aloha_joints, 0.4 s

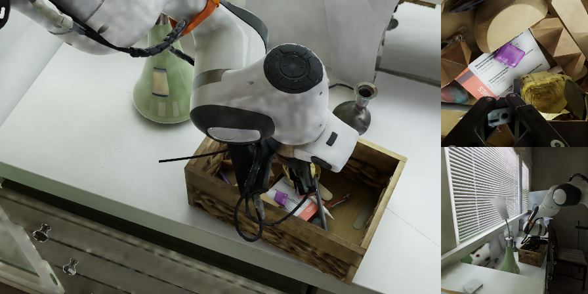R joints -7 32 -20 -115 37 152 -18, 577 -293 36, 22 2 -97, 60 78 15, 53. Camera 78 -532 879, 45 36 -82, 63 -77 0
[-0.129, 0.558, -0.356, -1.999, 0.647, 2.658, -0.310, 0.60]

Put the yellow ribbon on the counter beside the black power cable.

[-0.125, 0.436, -0.413, -1.991, 0.542, 2.528, -0.324, 0.14]
